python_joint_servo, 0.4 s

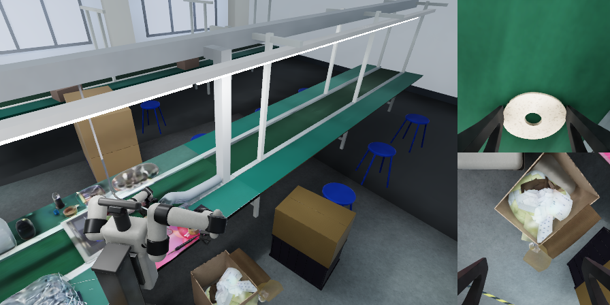R joints -65 89 -89 -130 -4 30 -51, 267 -297 156, -1 0 -100, 100 -1 -1, 89. L joints -35 0 -11 -42 -20 72 -35, 511 202 -13, -3 1 -100, -32 -95 0, 57. Camera -748 -570 1439, 83 12 -55, 15 -99 0
right.servo_j([-1.134, 1.557, -1.547, -2.262, -0.067, 0.520, -0.889])
right.gripper.move(0.089)
left.servo_j([-0.603, -0.006, -0.192, -0.739, -0.345, 1.257, -0.613])
left.gripper.move(0.057)

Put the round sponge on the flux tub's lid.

left.servo_j([-0.628, 0.031, -0.265, -0.754, -0.218, 1.281, -0.570])
left.gripper.move(0.048)
